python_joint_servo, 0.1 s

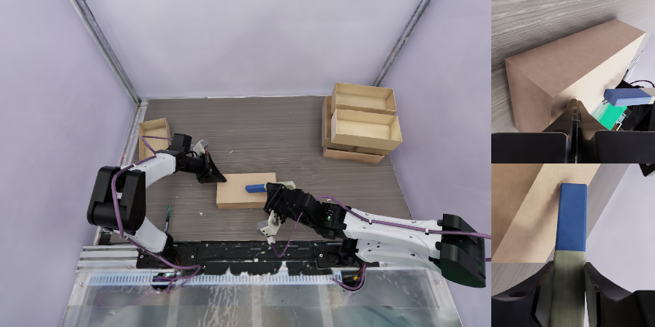R joints 64 58 24 0 11 -90, 197 -51 124, 52 65 -55, 25 50 83, 31. L joints -10 94 48 -21 46 -34, 268 119 71, 15 -75 -64, 18 -62 77, 0. Camera -113 16 856, 49 2 -87, 0 -100 -3
right.servo_j([1.110, 1.016, 0.425, -0.001, 0.191, -1.575])
right.gripper.move(0.031)
left.servo_j([-0.174, 1.637, 0.837, -0.363, 0.797, -0.597])
left.gripper.move(0.000)

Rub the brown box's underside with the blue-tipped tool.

right.servo_j([0.872, 0.641, 0.264, -0.277, -0.026, -1.718])
right.gripper.move(0.000)
left.servo_j([-0.177, 1.644, 0.828, -0.360, 0.752, -0.589])
